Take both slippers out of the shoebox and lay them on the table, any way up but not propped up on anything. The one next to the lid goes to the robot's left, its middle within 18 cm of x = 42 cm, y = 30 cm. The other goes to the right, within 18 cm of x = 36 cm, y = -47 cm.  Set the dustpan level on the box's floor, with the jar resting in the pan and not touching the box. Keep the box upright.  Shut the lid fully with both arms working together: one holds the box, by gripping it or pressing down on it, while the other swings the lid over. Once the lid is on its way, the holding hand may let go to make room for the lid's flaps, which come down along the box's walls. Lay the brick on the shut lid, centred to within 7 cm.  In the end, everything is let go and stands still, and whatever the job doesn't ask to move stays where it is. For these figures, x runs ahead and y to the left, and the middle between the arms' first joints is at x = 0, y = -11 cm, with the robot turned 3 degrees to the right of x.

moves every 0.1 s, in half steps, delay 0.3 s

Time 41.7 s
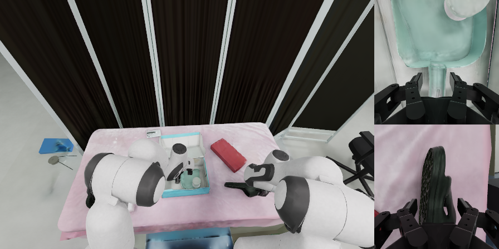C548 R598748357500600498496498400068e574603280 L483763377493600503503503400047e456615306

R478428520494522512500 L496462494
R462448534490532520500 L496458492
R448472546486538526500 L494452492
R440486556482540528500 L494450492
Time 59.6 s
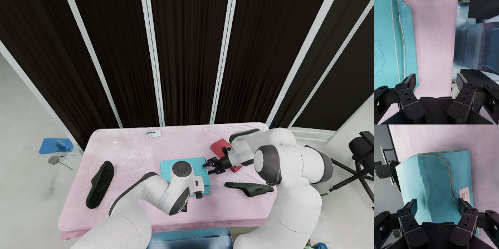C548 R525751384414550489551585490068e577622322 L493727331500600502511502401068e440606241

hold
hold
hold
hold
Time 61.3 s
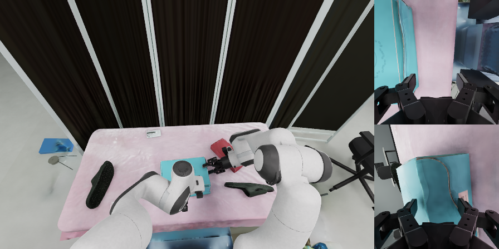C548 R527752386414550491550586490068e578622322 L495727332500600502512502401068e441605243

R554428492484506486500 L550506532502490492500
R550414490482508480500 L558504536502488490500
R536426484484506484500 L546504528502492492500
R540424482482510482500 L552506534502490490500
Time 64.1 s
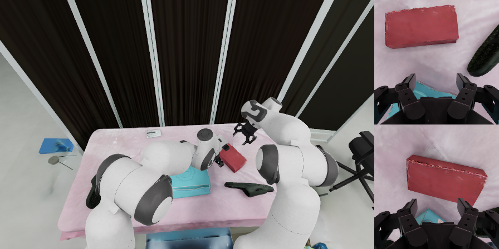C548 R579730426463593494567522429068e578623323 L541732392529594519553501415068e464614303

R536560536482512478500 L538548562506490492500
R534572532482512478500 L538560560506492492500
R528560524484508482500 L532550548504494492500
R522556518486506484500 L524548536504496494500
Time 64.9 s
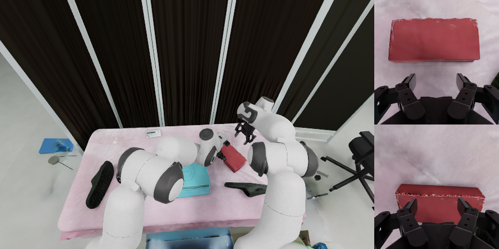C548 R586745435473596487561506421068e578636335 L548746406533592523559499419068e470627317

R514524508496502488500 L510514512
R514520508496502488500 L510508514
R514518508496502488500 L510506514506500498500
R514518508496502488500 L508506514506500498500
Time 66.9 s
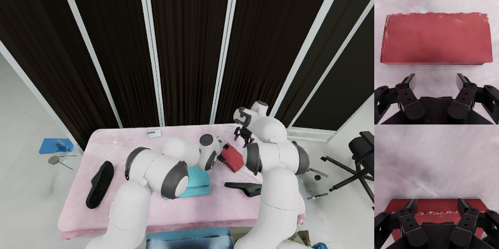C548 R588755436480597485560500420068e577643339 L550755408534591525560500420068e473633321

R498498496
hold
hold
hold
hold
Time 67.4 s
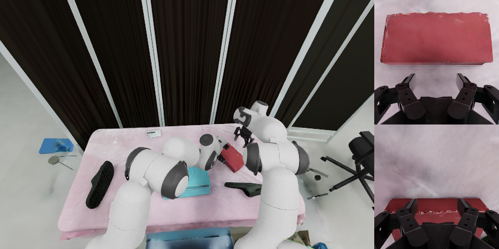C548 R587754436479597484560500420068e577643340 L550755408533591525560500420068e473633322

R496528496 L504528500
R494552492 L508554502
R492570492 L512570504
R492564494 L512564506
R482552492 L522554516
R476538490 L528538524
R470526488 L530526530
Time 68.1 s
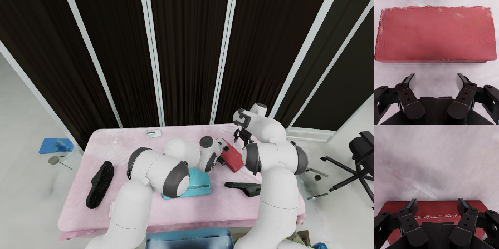C548 R587761434479596482560498420068e577645341 L550761407533591525560500420068e475636323

R472518488 L528520528
R474512488 L524516524
R474506486 L522512520
R476500484 L520510518
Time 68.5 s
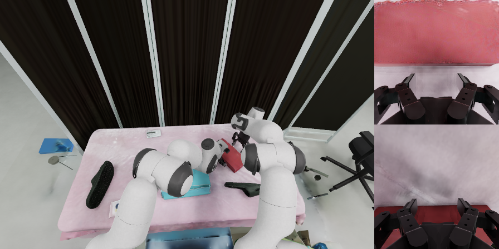C548 R585766433479596482560498420068e576646341 L553766410534591525560500420068e477641325

R474496484 L520508518
R474492482504504500500 L520508516
R474492480 L518508514
R472494478 L516508512
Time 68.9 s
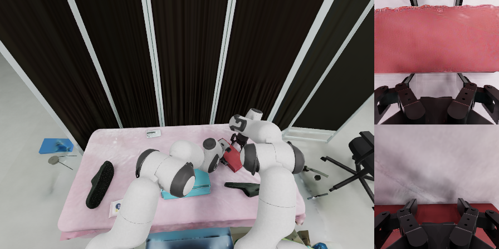C548 R583768432480596482561498421068e576646341 L556766412534590526559501420068e479643326

R472494478 L516508510
R472494478 L516508510
R472494478 L516508510
R472494478 L516508510
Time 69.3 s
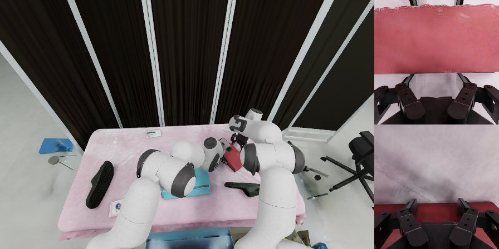C548 R583767432480597484560499420068e575645341 L556766412534591526559501419068e479644326

R472494478 L516506510
R472494478 L516506510
R472494478 L516506510
R472456478 L516470510
R472420478 L516432510
R472386476 L516396508
R472364470 L516366504
R470358466 L514350498
R468364460 L512348492
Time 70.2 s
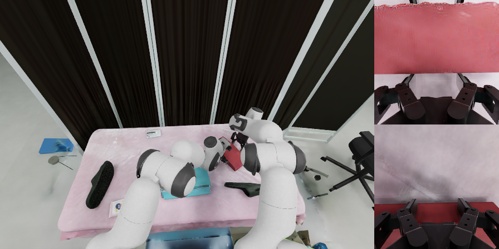C548 R583761434480597486559500420068e575642339 L556762414533591526559502419068e479641325

R464372458494498504500 L508352488
R462380456494498504500 L506356486
R462420458492498504500 L506396486
R462458460492498504500 L508434488
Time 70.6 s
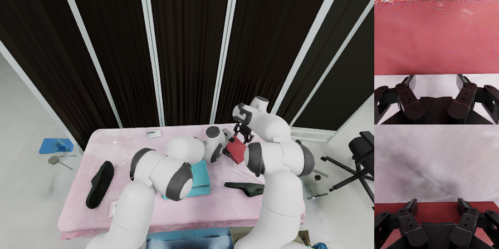C548 R585739435481597488559501419068e575633333 L557743415533591526559502419068e476633320

R462490462492496506500 L508468490
R464508464492496504500 L510486492498496496500
R464512466492496504500 L510490494496496496500
R466510468492496504500 L510488496
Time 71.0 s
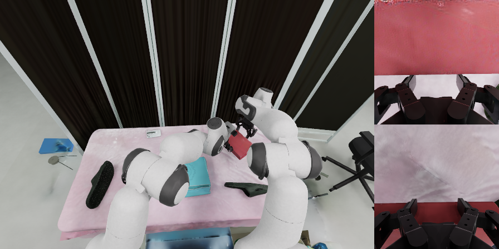C548 R584727434481597488559502419068e575629329 L557731414533591526558502419068e474627315

R466510468492498504500 L512486498
R466508470492498504500 L512486498
R466508470492498504500 L512484498
R442508452492502504500 L486484484498502496500
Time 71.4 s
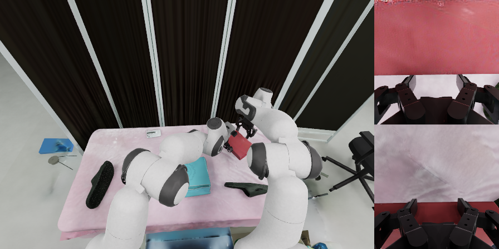C548 R584728433481597488559501419068e574628329 L556732414533591525559501419068e473626315

R418508434492508504500 L458484470498508496500
R406506426494510504500 L444482464500510496500
R392502416496514504500 L428476458500514496500
R386496410498516506500 L422472452502516494500
R394496412498516506500 L430472452504516494500
R392496408500516508500 L430472450504516494500
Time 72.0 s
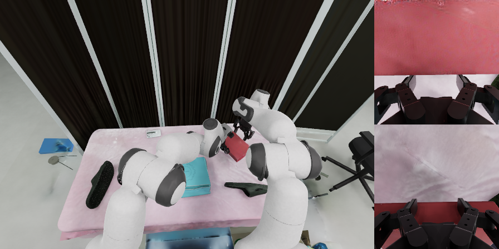C548 R577729429481597486556499417068e572626326 L549733411533592522556500417068e469623313

R392498406500516508500 L428472448506516496500
R398498410500516508500 L436474450506516496500
R394498408502516506500 L434476448506516496500
R392498408502518506500 L432476446506518496500
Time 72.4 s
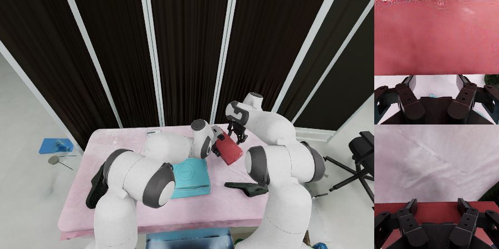C548 R566729422480597487549498413068e569620320 L537732405535592518549499413068e462618309

R396500412502516506500 L436478450504516496500
R394500410502518506500 L434478448504518498500
R392500408500518506500 L434478446504518498500
R398500410500518506500 L440476446502518498500
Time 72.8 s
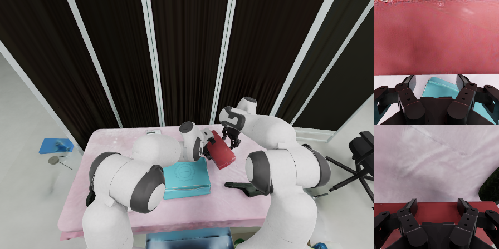C548 R555728414479597488543498410068e567615313 L525732400538591516543499410068e456613304

R396500408500518506500 L440476442500518498500
R394500406502518506500 L438476442500518498500
R400500410502518506500 L444476444500518498500
R398500410502518506500 L444478442500518498500
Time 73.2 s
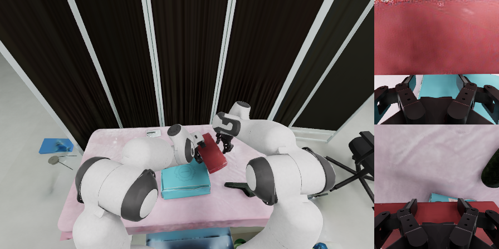C548 R544728406479597490536498407068e564611306 L513731394539591515536500407068e453610298

R398500408500518506500 L444478440500518498500
R402500412500518506500 L448478442500518498500
R400500412502518506500 L446478440500518496500
R398500410502518506500 L444478440498520496500
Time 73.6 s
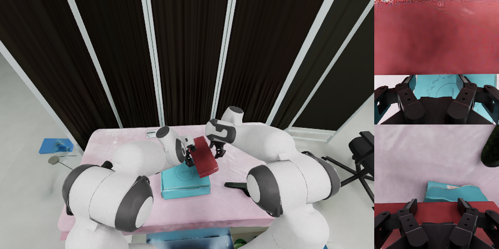C548 R532728397478597492528498404068e563608299 L499731388539591512528501404068e451607290

R402500414502518506500 L450480442498520496500
R402506414502518504500 L450488442498520496500
R406512418502518504500 L454494442498518496500
R412518422502516504500 L462500444498518496500
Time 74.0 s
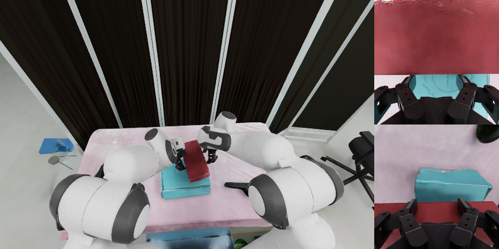C548 R522728389477597493521498402068e562607295 L489731383539591509521501402068e450605285

R430516436502512504500 L482498454498514494500
R450524450504510504500 L502508464498510494500
R464532462504506504500 L516514474498508494500
R472536468504506506500 L524520478498506494500
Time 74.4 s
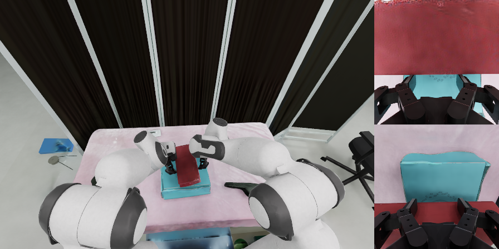C548 R511730382477597495514498401068e560606291 L478732377539592507515501401068e449604281

R472536474502504506500 L524524482498506494500
R470534480502504504500 L524526486498504494500
R470532484 L522528488
R470530486504502504500 L522526490
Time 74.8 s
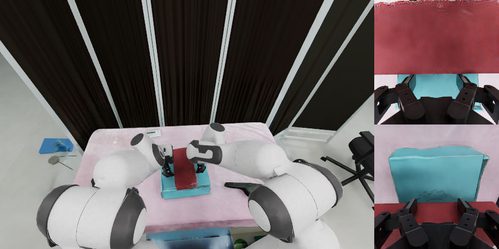C548 R511733379476597495512498401068e559606291 L477734376540591506513501401068e448604281

R470530484504502504500 L522526490
R470528484504502506500 L522526490
R470524484504502506500 L524520490
R472516486504500506500 L524514490
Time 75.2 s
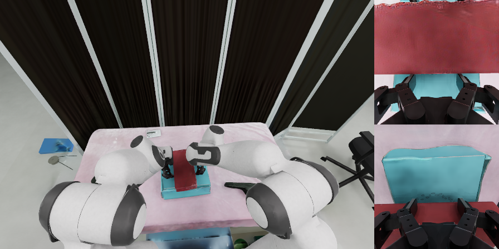C548 R510737379477597495512498401068e559606293 L477737375541591506512501401068e448604283

R472512486504500504500 L526510490
R472508486504500504500 L526508490
R472508486504500504500 L526508490
R472506486504500504500 L526508490
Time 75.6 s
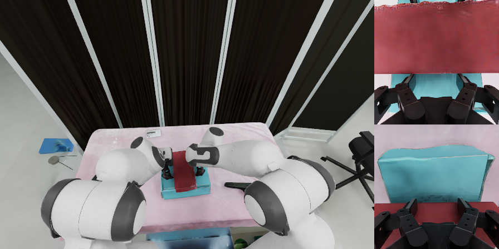C548 R510739378476597495511497401068e558607295 L476739375541591506512501401068e448605285

R472508486504500504500 L526508490
R472508486504500504500 L526508490
R472506486504500504500 L526508490
R502502490504500504500 L496502488
R530496494504500504500 L466496484
R544494494504500504500 L456494482
R552458494504500504500 L450458480
R554422490 L456422476
R548390484 L462388476
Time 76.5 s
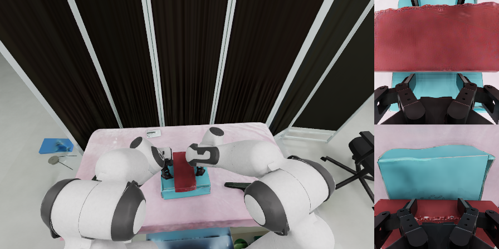C548 R511739379476597495511498401068e559606293 L474739376541591506513501401068e447604283

R544372482 L466366476
R534404482 L476396476
R524446482 L484436474
R516484482 L492474472494500502500
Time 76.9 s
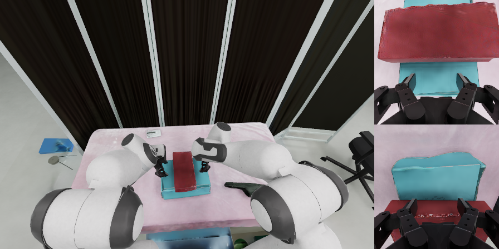C548 R517726381474596496510498401068e562605288 L468728376543590506511502401068e447603277

R514508482 L496498472492500502500
R514514482 L496508474490500502500
R512514484 L496508474490500500500
R512510486 L496504480494500500500
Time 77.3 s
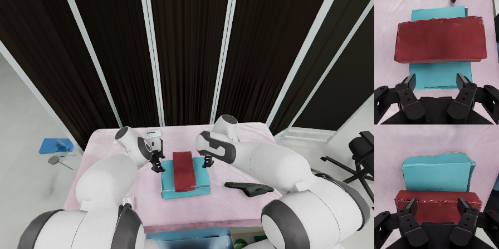C548 R518718380473596497511500401068e564603280 L467719376542590508511504401068e449602269

R508506492 L496500488
R506500496 L498498494
R502496500 L500496496
R502494502 L502496498
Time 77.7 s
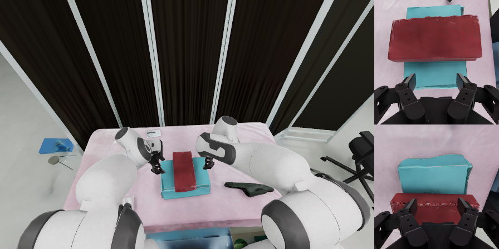C548 R520720378474596495511498401068e564603280 L466721373543590505511500401068e449602269

R500496502 L502496498
hold
hold
hold
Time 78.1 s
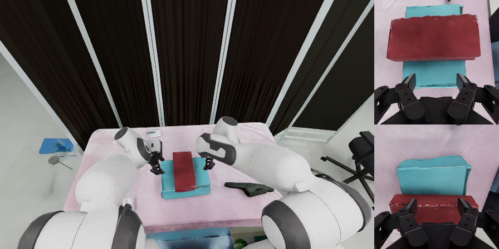C548 R520720378474596496511499401068e565603280 L466720372542591505511500401068e449602268

hold
hold
hold
hold
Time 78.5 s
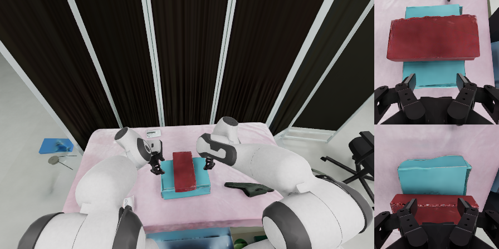C548 R520720378474597497511499401068e565603279 L466720372542591505511500401068e449602267

hold
hold
hold
hold
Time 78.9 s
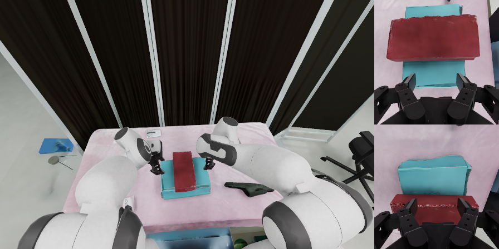C548 R520720378474597497511500401068e565603279 L466720372542591505511500401068e449602267

hold
hold
hold
hold
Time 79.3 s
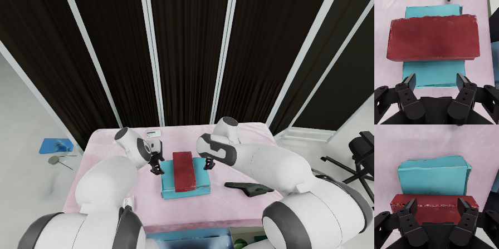C548 R520720378474597497511500401068e565603279 L466720372542591505511500401068e449602267

hold
hold
hold
hold
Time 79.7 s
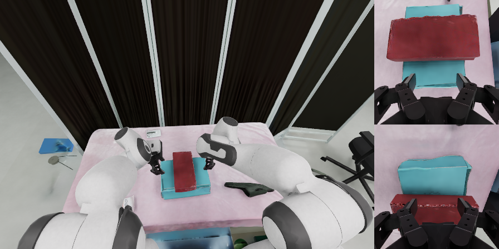C548 R520720378474597497511500401068e565603279 L466720372542591505511500401068e449602267

done
